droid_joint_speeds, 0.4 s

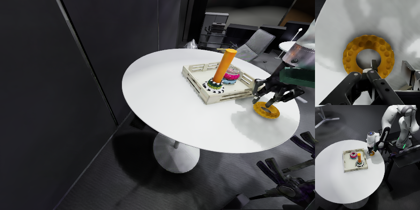R joints 13 20 -14 -145 16 164 36, 449 -29 38, 0 -1 -100, 76 64 -1, 44. Camera 344 496 350, 62 -30 -72, -42 -91 1

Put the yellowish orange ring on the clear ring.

[-0.05, 0.06, 0.06, 0.01, 0.03, 0.06, -0.03, 0.50]
